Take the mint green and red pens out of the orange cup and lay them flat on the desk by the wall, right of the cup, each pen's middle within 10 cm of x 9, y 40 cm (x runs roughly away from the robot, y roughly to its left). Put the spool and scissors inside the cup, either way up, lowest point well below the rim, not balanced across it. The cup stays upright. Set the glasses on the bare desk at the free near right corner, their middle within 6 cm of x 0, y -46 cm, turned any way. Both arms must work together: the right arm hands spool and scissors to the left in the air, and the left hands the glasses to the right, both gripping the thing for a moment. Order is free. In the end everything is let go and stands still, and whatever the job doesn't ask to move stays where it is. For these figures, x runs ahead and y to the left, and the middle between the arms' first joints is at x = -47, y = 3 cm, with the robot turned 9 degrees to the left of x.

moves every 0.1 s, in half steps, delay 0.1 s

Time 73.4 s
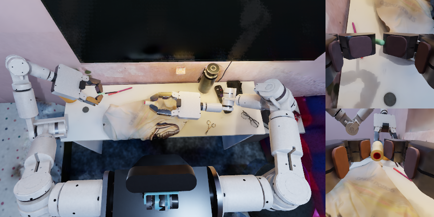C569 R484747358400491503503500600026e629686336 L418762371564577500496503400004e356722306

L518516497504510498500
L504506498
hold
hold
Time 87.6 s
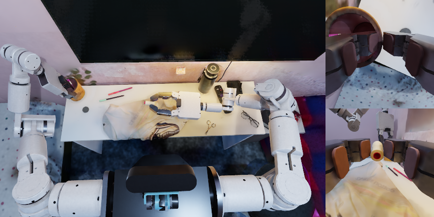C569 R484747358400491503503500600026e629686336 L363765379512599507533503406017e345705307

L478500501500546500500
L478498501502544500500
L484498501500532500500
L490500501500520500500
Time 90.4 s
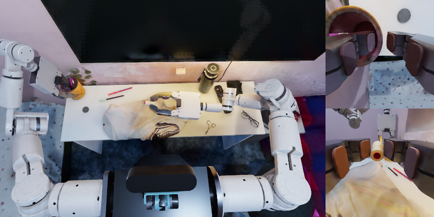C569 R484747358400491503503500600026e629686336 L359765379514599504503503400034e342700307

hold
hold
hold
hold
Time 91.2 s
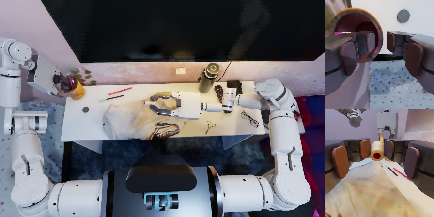C569 R484747358400491503503500600026e629686336 L359758379514599504504503400039e343696309

L536442496497486482500
L557464491493476474500
L575478484490470463500
L591478483488464457500
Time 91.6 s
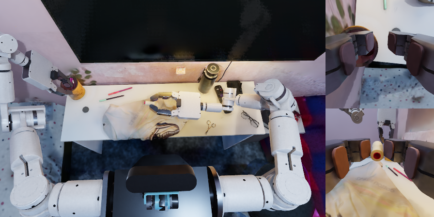C569 R484747358400491503503500600026e629686336 L373748377536593503524494403040e344696309

L593480481488462455500
L593482481488464455500
L597488479482466459500
L603492477476468461500
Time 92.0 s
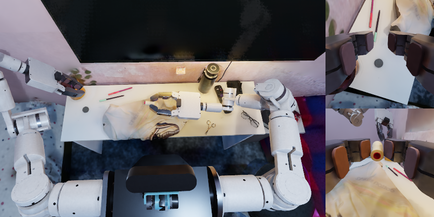C569 R484747358400491503503500600026e629686336 L391745373560580506543475413039e346706307

L613496478470470464500
L619500476464472468500
L625504477458478470500
L629506477456480470500
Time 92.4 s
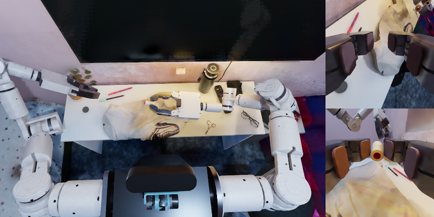C569 R484747358400491503503500600026e629686336 L419745368578562500549439438039e357722305

L632506475453480471500
L630506475453480471500
L632506475454480469500
L632508475454478469500
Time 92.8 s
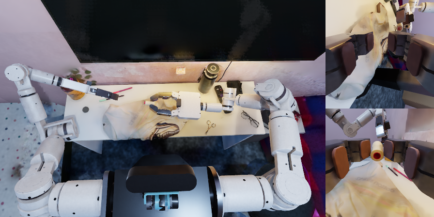C569 R484747358400491503503500600026e629686336 L446746363590543496540413472040e372736301

L624508475455480472505
L617506476459482474500
L583504482471488482500e574548462
L553504487483492489500
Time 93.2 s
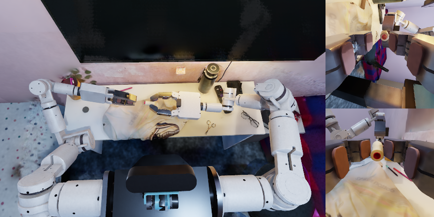C569 R484747358400491503503500600026e629686336 L467747359596527498527404500043e385748294

L524500495492496494500
L506502496
hold
hold
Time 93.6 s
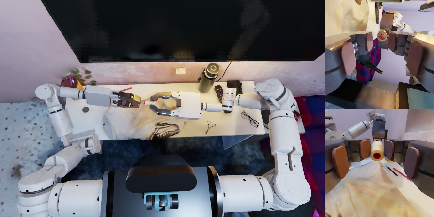C569 R484747358400491503503500600026e629686336 L468747358597525498525403502044e390750292

hold
hold
hold
hold
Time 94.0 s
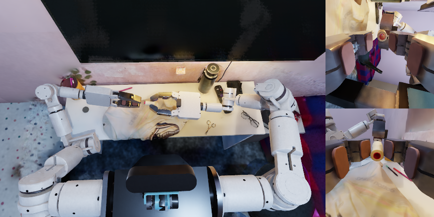C569 R484747358400491503503500600026e629686336 L468747358597525498525403502043e390750292

hold
hold
hold
hold
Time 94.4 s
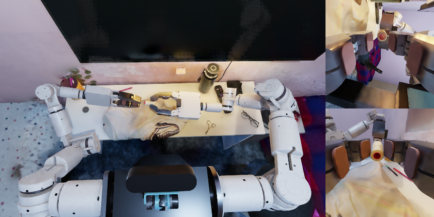C569 R484747358400491503503500600026e629686336 L468747358597525498525403502044e390750292

hold
hold
hold
hold
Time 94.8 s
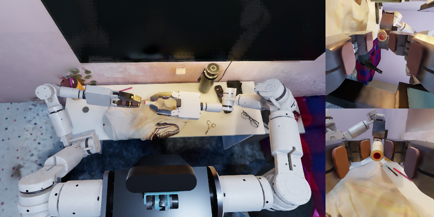C569 R484747358400491503503500600026e629686336 L468747358597525498525403502043e390750292

hold
hold
hold
hold
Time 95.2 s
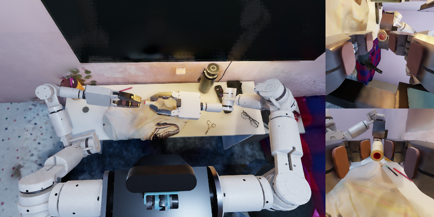C569 R484747358400491503503500600026e629686336 L468747358597525498525403502043e390750292

hold
hold
hold
hold
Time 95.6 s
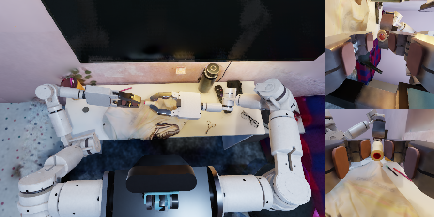C569 R484747358400491503503500600026e629686336 L468747358597525498525403502044e390750292

hold
hold
hold
hold
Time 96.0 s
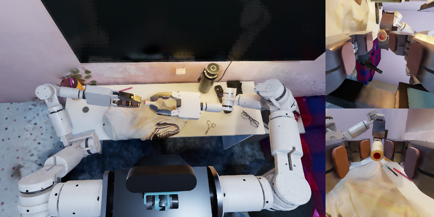C569 R484747358400491503503500600026e629686336 L468747358597525498525403502043e390750292

hold
hold
hold
hold
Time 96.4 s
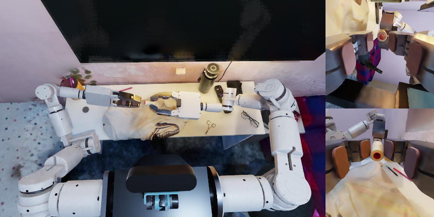C569 R484747358400491503503500600026e629686336 L468747358597525498525403502043e390750292

hold
hold
hold
hold
